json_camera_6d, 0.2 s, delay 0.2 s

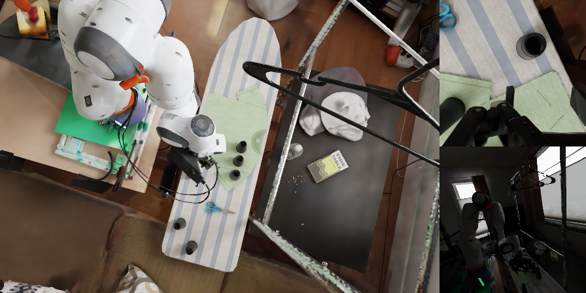R -90 52 1153, -12 33 94, -74 -66 14, 60. Camera 1425, 0 -16 -99
{"arm": {"position": [-0.090, 0.052, 1.153], "rotation": [-0.667, 0.674, -0.318, -0.736, -0.662, 0.139], "gripper": 0.060}}

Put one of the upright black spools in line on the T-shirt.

{"arm": {"position": [-0.107, 0.078, 1.144], "rotation": [-0.728, 0.664, -0.169, -0.684, -0.717, 0.134], "gripper": 0.060}}
